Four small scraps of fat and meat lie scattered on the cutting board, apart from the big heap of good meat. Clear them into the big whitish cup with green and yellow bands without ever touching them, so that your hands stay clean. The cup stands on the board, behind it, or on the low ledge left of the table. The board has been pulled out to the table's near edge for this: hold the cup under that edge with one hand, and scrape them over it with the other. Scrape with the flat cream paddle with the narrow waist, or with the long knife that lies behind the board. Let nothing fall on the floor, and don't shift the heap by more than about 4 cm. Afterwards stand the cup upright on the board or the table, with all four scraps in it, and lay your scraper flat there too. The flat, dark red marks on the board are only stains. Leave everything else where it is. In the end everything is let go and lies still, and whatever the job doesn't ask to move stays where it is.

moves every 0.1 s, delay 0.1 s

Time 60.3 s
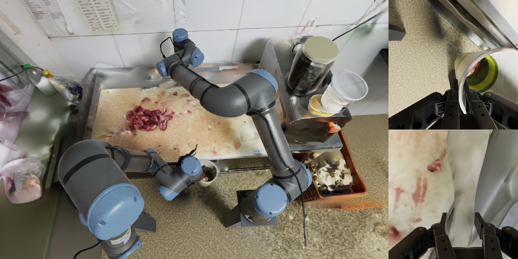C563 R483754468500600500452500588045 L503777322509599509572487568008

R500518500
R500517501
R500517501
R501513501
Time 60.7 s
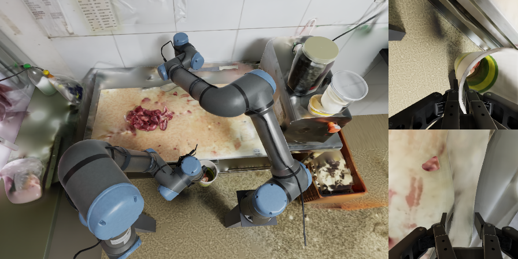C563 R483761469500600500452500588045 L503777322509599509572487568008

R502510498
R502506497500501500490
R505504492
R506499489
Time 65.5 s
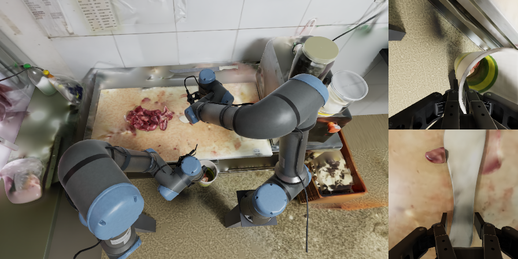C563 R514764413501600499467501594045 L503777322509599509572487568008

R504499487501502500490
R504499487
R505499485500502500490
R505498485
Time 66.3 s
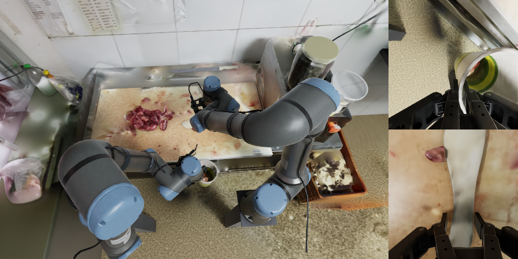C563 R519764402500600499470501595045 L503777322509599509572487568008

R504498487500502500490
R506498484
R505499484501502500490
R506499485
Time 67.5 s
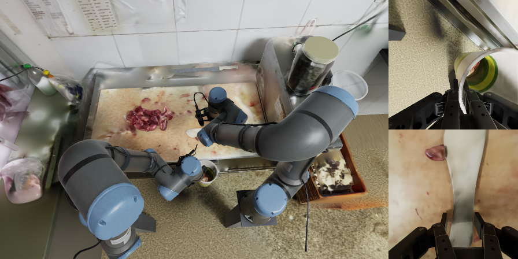C563 R525764387500600499476501597045 L503777322509599509572487568008

R503499485501502500490
R503499486501502500490
R503498484
R503499486500502500490
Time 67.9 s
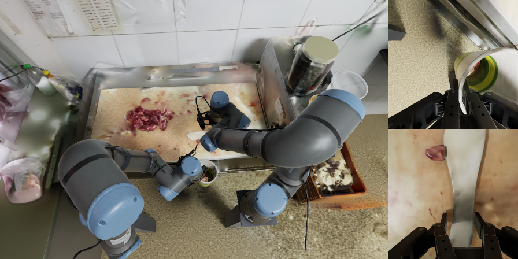C563 R527764381500600500479500598045 L503777322509599509572487568008

R503499486
R503499488500502500490
R502499490
R501499491500502500490
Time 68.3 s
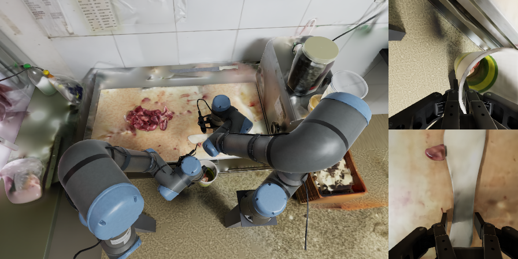C563 R528764377501600499481501598045 L503777322509599509572487568008

R501499492
R501499491
R502500492501501500490
R501500493
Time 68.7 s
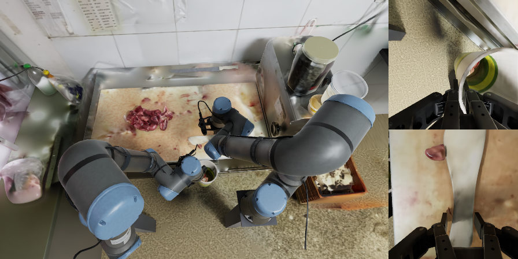C563 R529764374501600499483501598045 L503777322509599509572487568008

R501499494
R501499495500501501490
R501499495
R500499496
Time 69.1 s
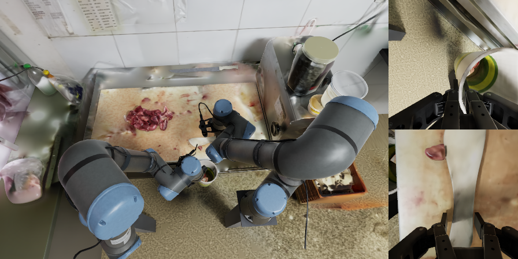C563 R529764372500600500484500599045 L503777322509599509572487568008

R501499496
R500499496
R500499496
R500499497500501500490
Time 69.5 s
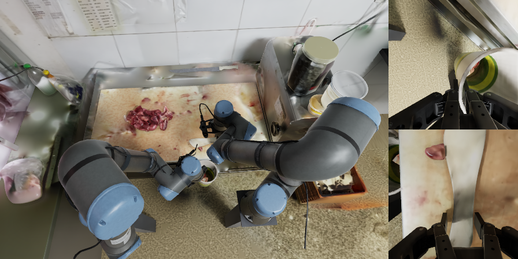C563 R530764371500600500484500599045 L503777322509599509572487568008

R501500497
R501500497
R500500497
R500499497
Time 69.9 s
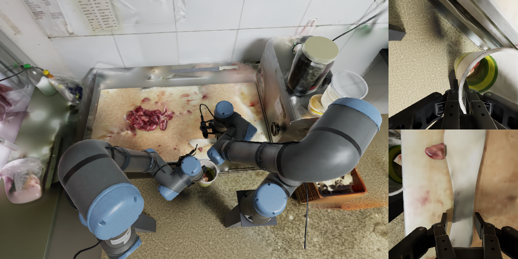C563 R530764370500600500485501599045 L503777322509599509572487568008

R500499497
R500499497
R500499497
R500500496500501500490
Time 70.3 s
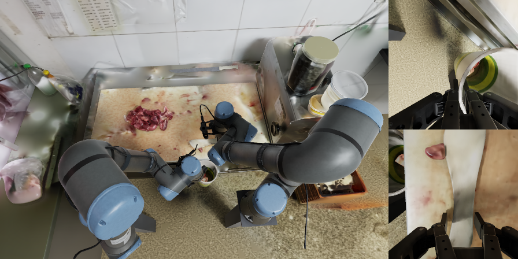C563 R530764369500600500485500599045 L503777322509599509572487568008

R500499497
R500500498
hold
hold
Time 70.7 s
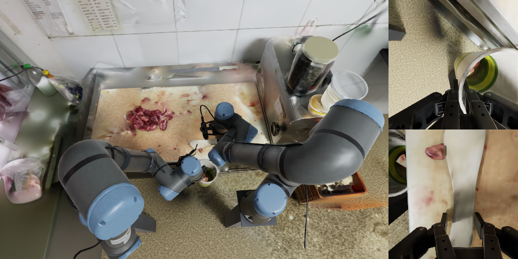C563 R530764368500600500486501599045 L503777322509599509572487568008

hold
R502500494
R503500488
R504499484
R504499484
R505499484
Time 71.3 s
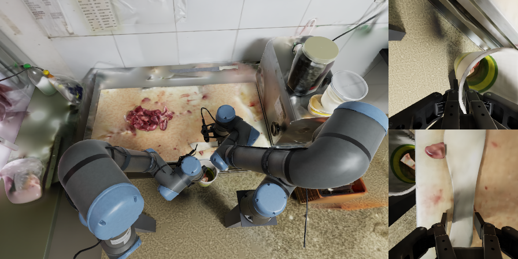C563 R531764364500600500486500599045 L503777322509599509572487568008

R503500489
R503500490
R503500488
R505500484
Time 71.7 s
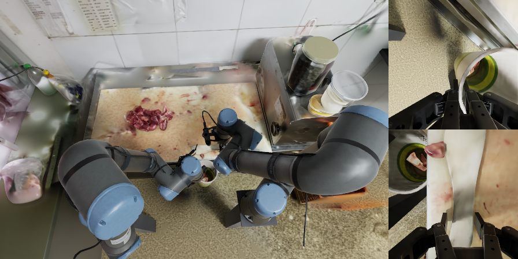C563 R533764360500600500486500599045 L503777322509599509572487568008

R505500483
R505500484
R503500489
R501498501
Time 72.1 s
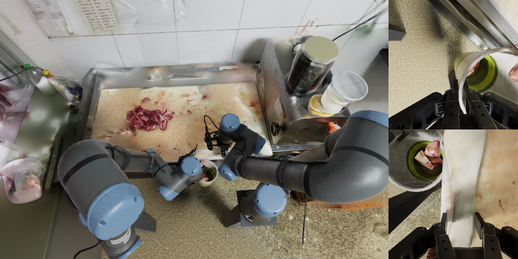C563 R535764355500600500486500599045 L503777322509599509572487568008

R500497511
R499496517
R499496516
R499496516
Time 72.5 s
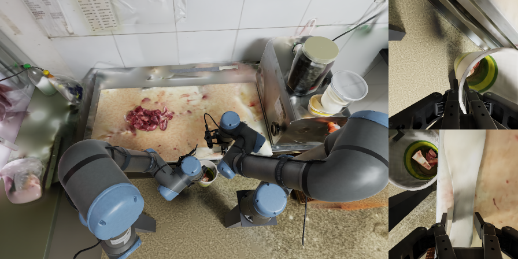C563 R535763358500600500486500599045 L503777322509599509572487568008

R500496513
R500499513
R500502514
R499504517
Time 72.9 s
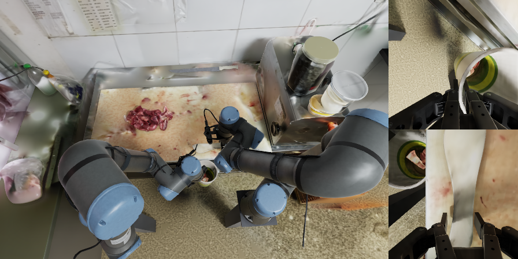C563 R534762363500600500486501599045 L503777322509599509572487568008

R499504517
R499504516
R500503513
R500501508500500500530
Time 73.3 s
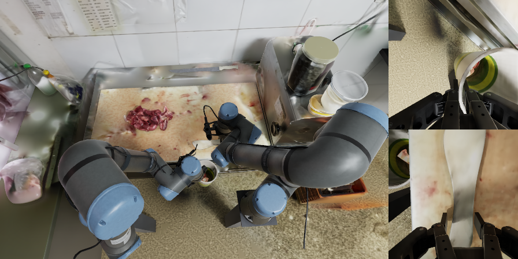C563 R534763368500600499486501599045 L503777322509599509572487568008

R500500503500500500530
R499500501500500500530
R500500501500500500522
R500500501501500500509
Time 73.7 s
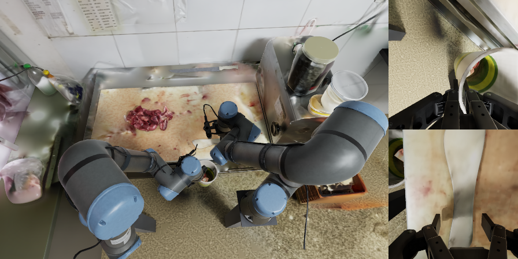C563 R534764370500600499486501599075 L503777322509599509572487568008

hold
hold
hold
hold
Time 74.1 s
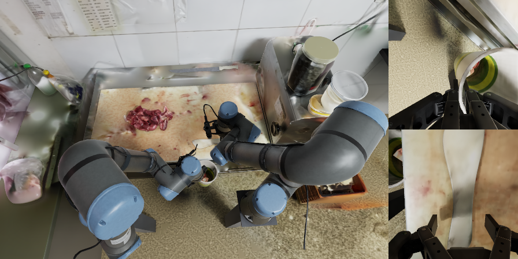C563 R534764370500600500486500599075 L503777322509599509572487568008

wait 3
R502494500
R505489500
R506484501
R507485501
R507484502
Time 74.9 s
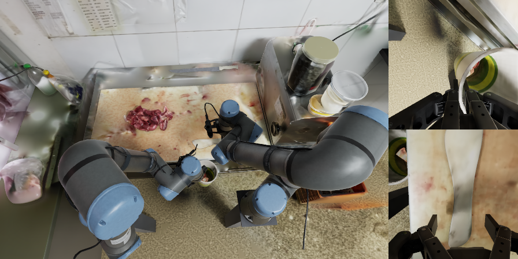C563 R536760370500600500486500599075 L503777322509599509572487568008

R508485501
R507484502
R507485501
R505489501
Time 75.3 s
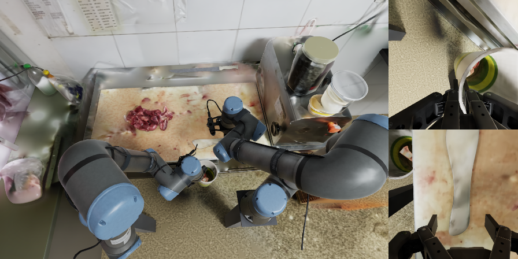C563 R538754370500600500486500599075 L503777322509599509572487568008

R503495501
hold
hold
hold
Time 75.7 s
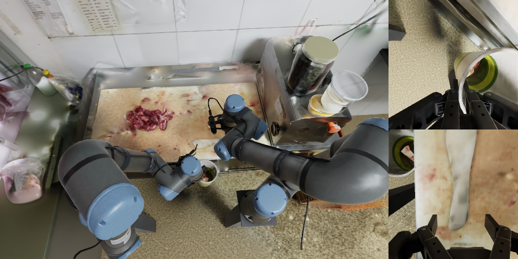C563 R539752370500600500486500599075 L503777322509599509572487568008

hold
L500499494
L500497489
L500497488
L499497492
L499497495
L497492496
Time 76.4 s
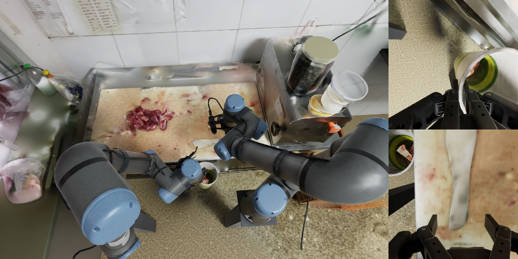C563 R539752370500600500486500599075 L503776319510599509572487568008

L496487498
L494484499
L495484500
L495485500
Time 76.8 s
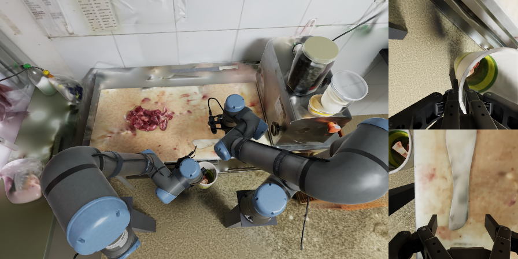C563 R539752370500600500486500599075 L502771318509599509572487568008

L495484500
L495484500
L496487500
L496488500
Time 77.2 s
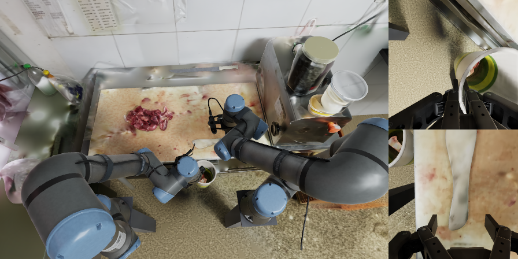C563 R539752370500600500486500599075 L500766318509599509572487568008

L496487500
L496484500
L496483500
L496483500
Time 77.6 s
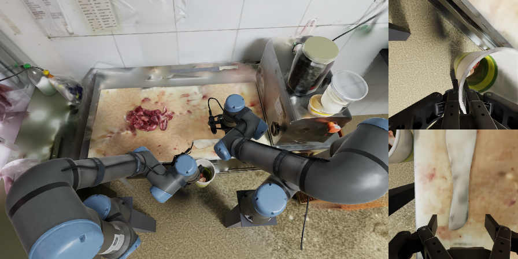C563 R539752370500600500486500599075 L499761318509599509572487568008

L495484500
L495484500
L496488500
L497487500
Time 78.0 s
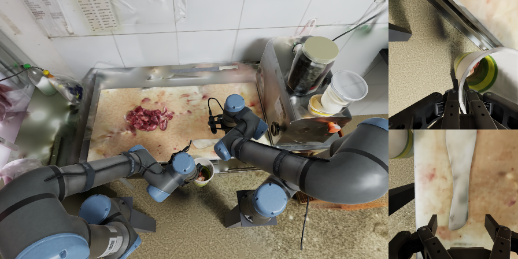C563 R539752370500600500486500599075 L497756318509599509572487568008

L497487500
L496483500
L496484500
L495484500
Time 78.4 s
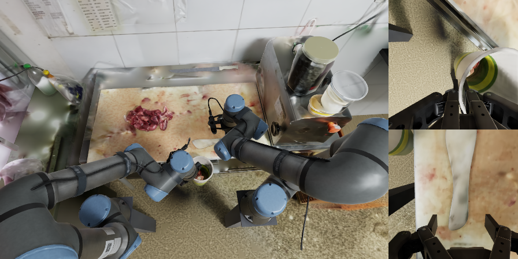C563 R539752370500600500486500599075 L495750318509599509572487568008

L496484500
L495483500
L497487500
L496487500
